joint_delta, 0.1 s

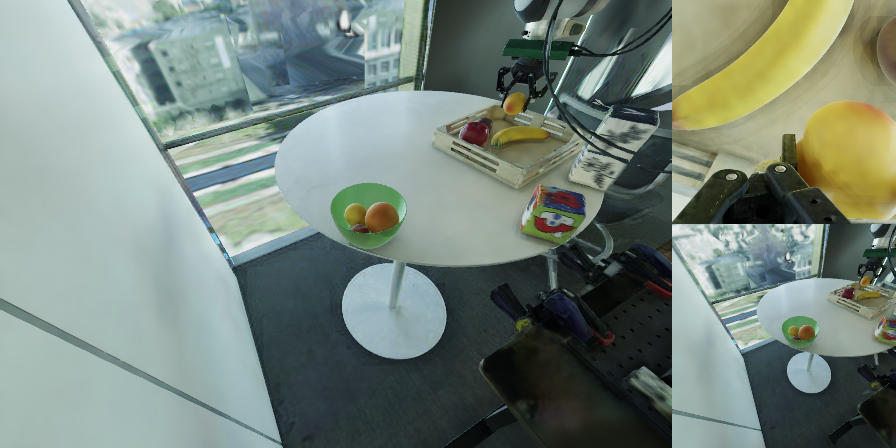R joints -14 40 -11 -85 9 123 38, 657 -265 85, -2 2 -100, 90 43 -1, 56. Camera 153 539 448, 65 -26 -71, -44 -90 -8

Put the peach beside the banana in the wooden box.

R490540502527503525477460
